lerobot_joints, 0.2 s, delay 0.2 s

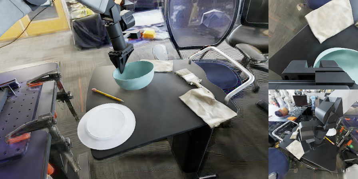R joints 26 154 118 -47 8 -8, 442 186 41, 17 -7 -98, 55 -82 16, 8. Camera 338 -426 422, 20 76 -62, 95 -31 -7
{"j1.pos": 26.4, "j2.pos": 154.0, "j3.pos": 118.2, "j4.pos": -46.9, "j5.pos": 7.9, "j6.pos": -8.4, "grip.pos": 11}

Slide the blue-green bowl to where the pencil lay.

{"j1.pos": 34.8, "j2.pos": 151.6, "j3.pos": 115.6, "j4.pos": -45.8, "j5.pos": 6.6, "j6.pos": 2.1, "grip.pos": 0}
